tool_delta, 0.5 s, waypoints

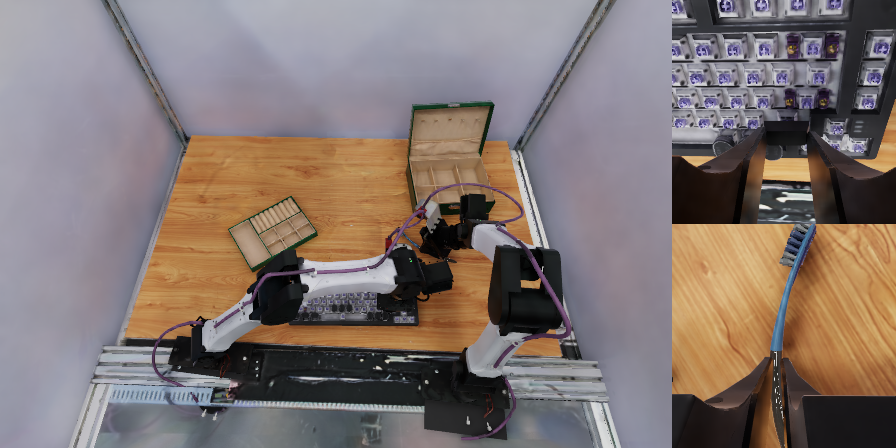R 221 927 471, -61 70 36, 55 6 83, 8. L 114 904 299, -3 95 30, 100 4 -4, 30. Camera 954, -2 86 51, 100 3 0

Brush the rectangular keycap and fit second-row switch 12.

R500499500500500500492 L490488527503499500470
